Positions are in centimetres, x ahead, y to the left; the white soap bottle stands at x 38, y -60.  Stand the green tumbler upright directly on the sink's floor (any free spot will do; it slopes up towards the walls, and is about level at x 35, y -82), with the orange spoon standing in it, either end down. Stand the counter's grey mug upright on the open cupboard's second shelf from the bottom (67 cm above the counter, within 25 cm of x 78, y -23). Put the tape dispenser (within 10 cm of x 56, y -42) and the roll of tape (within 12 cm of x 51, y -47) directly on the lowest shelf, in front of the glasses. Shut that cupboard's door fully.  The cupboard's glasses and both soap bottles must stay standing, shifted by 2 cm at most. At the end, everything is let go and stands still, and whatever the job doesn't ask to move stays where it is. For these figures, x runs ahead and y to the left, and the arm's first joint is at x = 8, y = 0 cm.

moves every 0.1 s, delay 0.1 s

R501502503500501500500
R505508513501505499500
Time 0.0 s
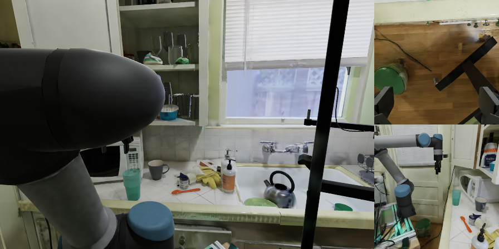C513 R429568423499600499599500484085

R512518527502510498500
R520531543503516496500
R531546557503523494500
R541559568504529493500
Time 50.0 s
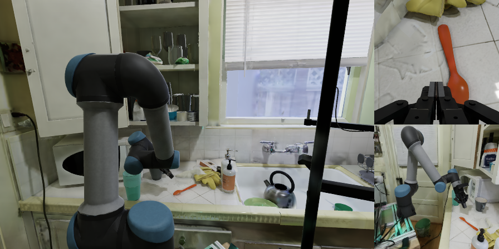C513 R478621476549581531548505412001

hold
hold
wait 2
R504503501501498499523
R509507501501496497523
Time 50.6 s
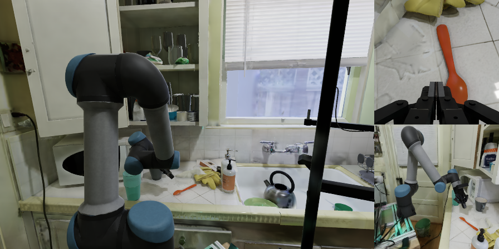C513 R478621476549581531548505412001

R514510501501494496523
R517513501501493494523
R519514501501493494513
R515511501501494495500
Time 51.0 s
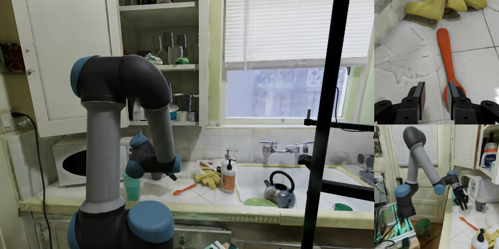C513 R482624476550579534552504415024

R515512501501494495500
R515512501502494495500
R516513502502493494500
R516514502502493494500
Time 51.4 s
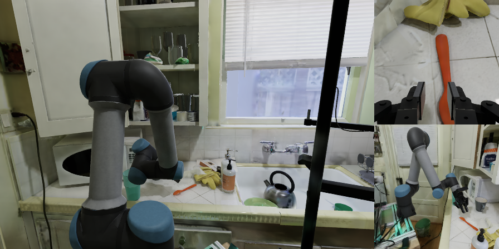C513 R485626477552577537556503417024

R516514502501493494500
R514513502501494495500
R512513502501495496500
R510512502501496497500
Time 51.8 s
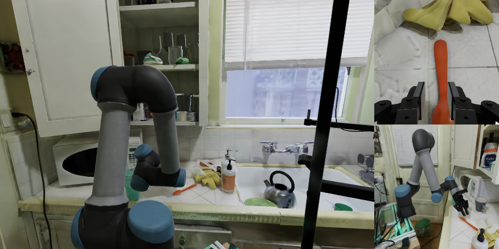C513 R489629477553574541561501420024

R508512501501497497500
R506511501500497498500
R505511501500497498500
R504510501500498498500
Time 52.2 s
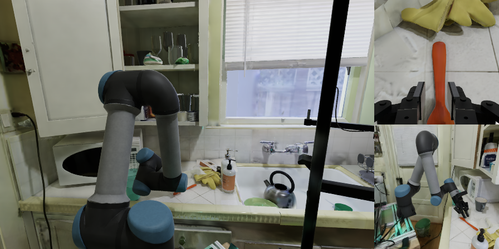C513 R491632478554572543563500422024

R504509501
R504508501501498499500
R503507501
R503506501501498499500
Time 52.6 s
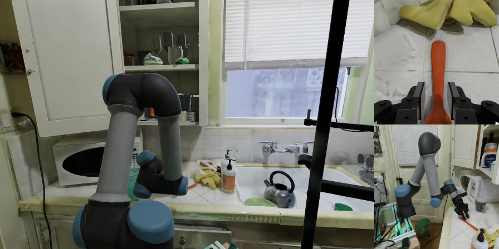C513 R492635478554571544564499423024

R502506501
R502505501
R502505501
R502504501500499499500
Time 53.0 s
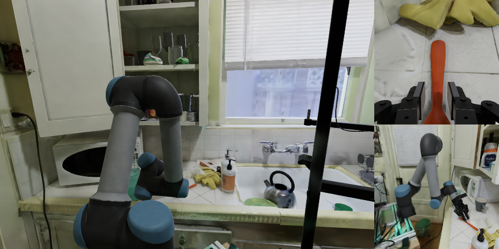C513 R493636478554571545565499424024

R502504501
R501504501
R501504502
R502503502500499499500
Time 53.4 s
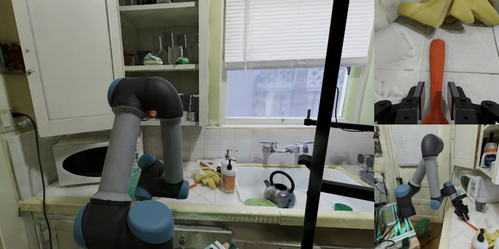C513 R493637478554570546565499424024

R501502502
R501502502
R501502502
R501503502
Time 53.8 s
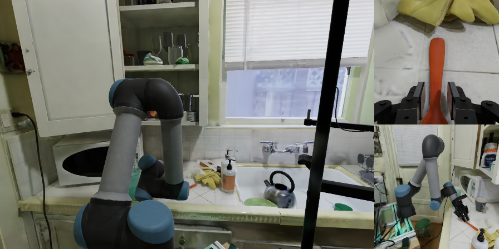C513 R494638478555570546566498425024

R501503502
R501502502
R500501503
R500500503
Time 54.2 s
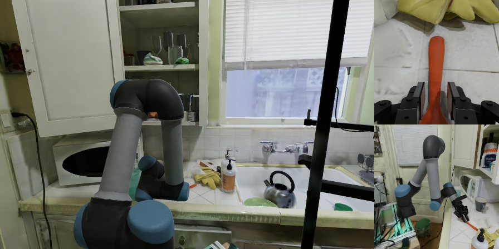C513 R494639478555570546566498425024

R500500503
R500499502
hold
hold
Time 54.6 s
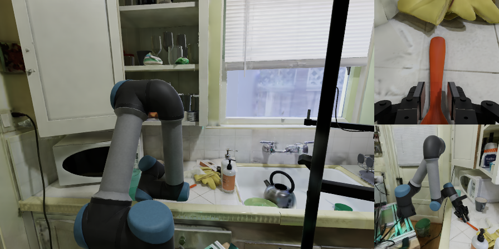C513 R494639478555570546566498425024

hold
hold
R499500500
R499501499
R498501499
R498502499
R498502499
R499502498
R499502498
R499502498
R499502498
R500502499
R500502499
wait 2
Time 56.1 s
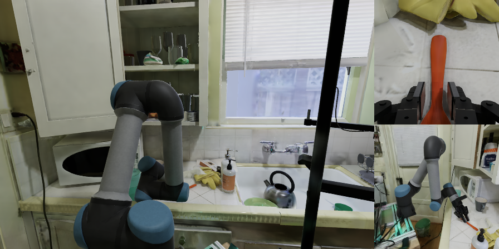C513 R493640478555570546566498425024

hold
hold
R500500500
R500501500
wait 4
R500501500
hold
hold
hold
R500501500
hold
R500500500
hold
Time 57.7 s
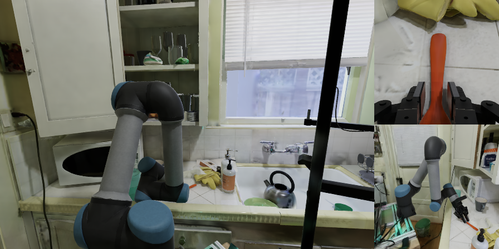C513 R493640478555570546566498425024

R500499500
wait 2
R500499500
R500499500
hold
R500499500500500500476
R500499500500500500476
R500499500500500500476
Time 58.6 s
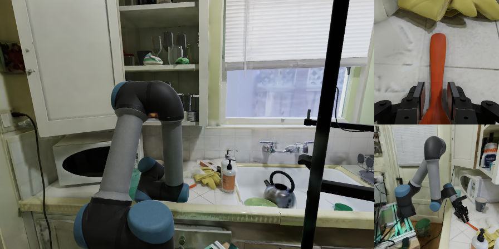C513 R493640478555570546566498425024

hold
R500499500500500500486
R500500500500500500488
R500500500500500500488
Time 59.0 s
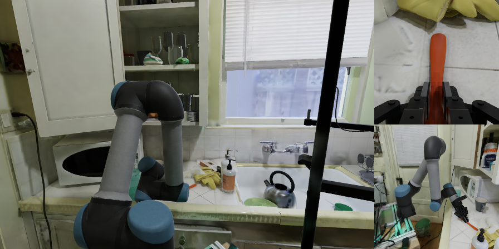C513 R493640478555570546566498425012

R500500500500500500488
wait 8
R500499500
hold
R500498500
R500497500
R500495500
R500495500
R500496500
R500497500
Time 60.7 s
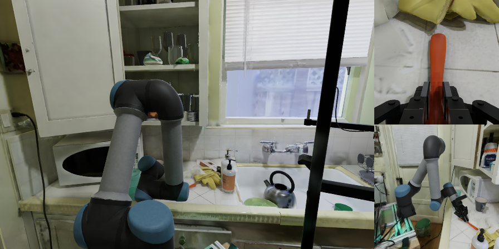C513 R493639478555570546566498425012

hold
hold
hold
hold
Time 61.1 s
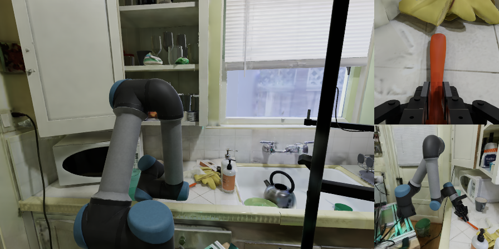C513 R493638478555570546566498425012

hold
R489484497499504504490
R478468495498507509490
R465458493497512515490
R456452491496515520490
R449450490496518523490
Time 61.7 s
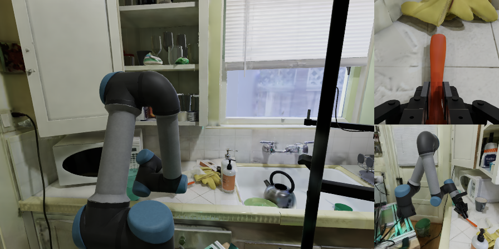C513 R488631477551576541561501421012

R445450489495520525490
R443451489495520526490
R442451489495521526490
R441451489495521526490
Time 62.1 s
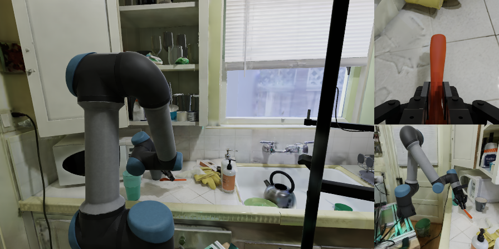C513 R477621474542586531548508413012

R441450490495521526490
R441450490495521527490
R441449491495521527490
R441448492495521527490
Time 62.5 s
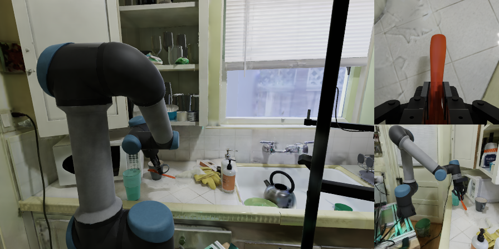C513 R461609470524595519527512405012

R441448494494521527490
R441447495494521527490
R442447496494521527490
R441448496495521527490
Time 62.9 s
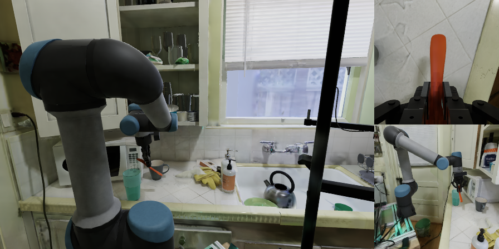C513 R449598468507599511510510401012

R440449497495521527490
R437450497495520526490
R435451496495519524490
R449462498497514518490
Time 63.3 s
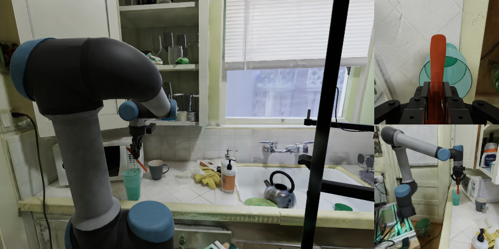C513 R433585466484599506489504401012

R465473499498509512490
R480484500499505507490
R490491501500502503490
R495494501
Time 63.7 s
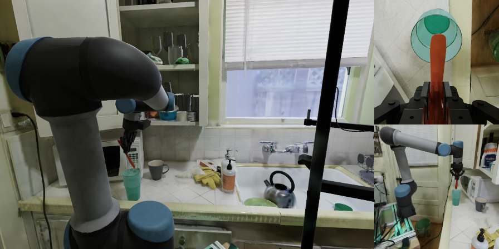C513 R425580465476597505481500402012

R497496501
R498497501
R499498501
hold
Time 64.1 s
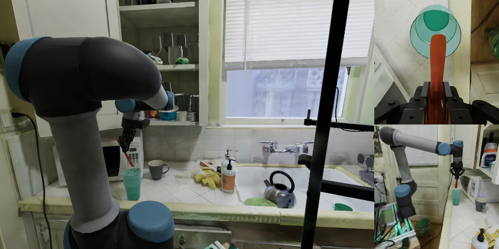C513 R424579465475597505481500402012

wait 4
R501507500500500501490
R501513500500500502490
R502519501500500503490
R502523500500500504490
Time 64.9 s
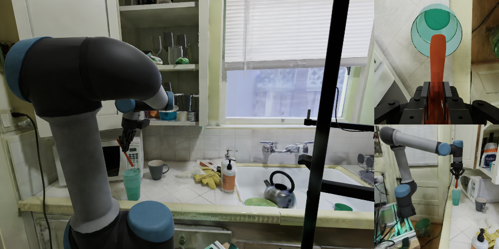C513 R424580466474596506481501402012

R502526500500500504490
R502527500500500504490
R502528500500500504490
R502524500500500503490
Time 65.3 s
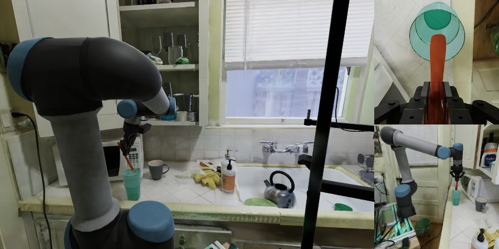C513 R424584466471596506481501402012

R502524500500500504490
R502524499501500505490
R503525499501501506490
R503526499501501507490
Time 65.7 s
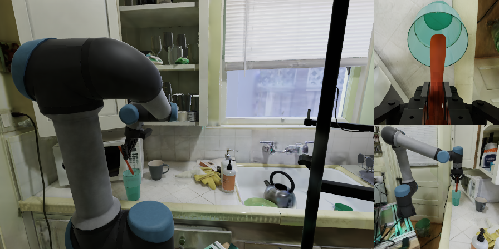C513 R425589466468595507481501402012

R503527499501501507490
R503528498501500507490
R503528498501500507490
R503523498501500506490
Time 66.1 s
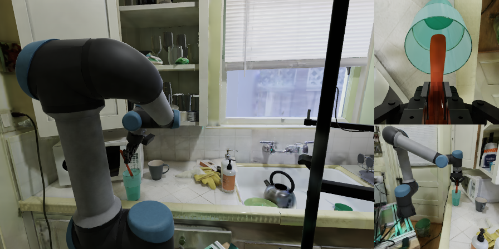C513 R425596466463592508481501402012

R503523498500500505490
R503523498500500504490
R503525498500500504490
R504527498500500504490
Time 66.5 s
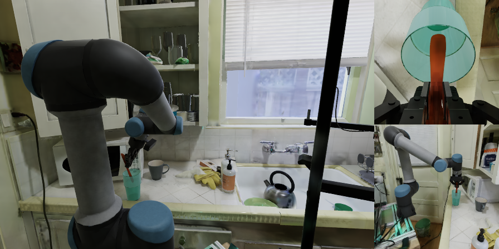C513 R426600466459591509481501402012

R504527498500501504490
R504528498500501504490
R504528498500501504490
R503523498500500504490
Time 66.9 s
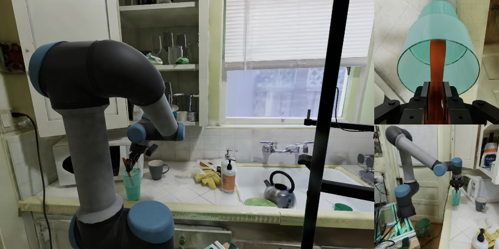C513 R427606466456590509481501402012

R502521498
R502519498
R502516498
R502514498
